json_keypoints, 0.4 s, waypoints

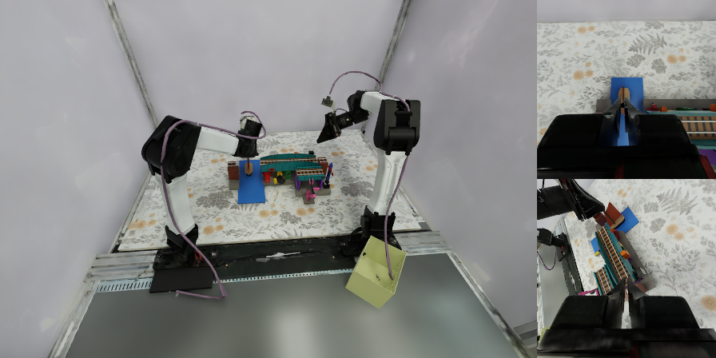R 400 -204 182, 20 85 -49, 81 -42 -41, 4. L 415 95 126, 87 1 -49, 0 -100 -2, 8. Camera -381 67 707, 73 -6 -69, -8 -100 0
{"right": {"points": [375.7, -306.1, 241.0, 389.7, -199.1, 187.1, 409.3, -209.4, 177.3]}, "left": {"points": [310.4, 94.0, 184.4, 415.2, 81.4, 125.6, 415.1, 109.3, 126.1]}}

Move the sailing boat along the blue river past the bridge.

{"right": {"points": [375.6, -306.1, 241.0, 389.6, -199.0, 187.2, 409.5, -209.4, 177.3]}, "left": {"points": [216.9, 92.4, 183.7, 320.5, 82.3, 123.0, 320.5, 103.5, 123.1]}}
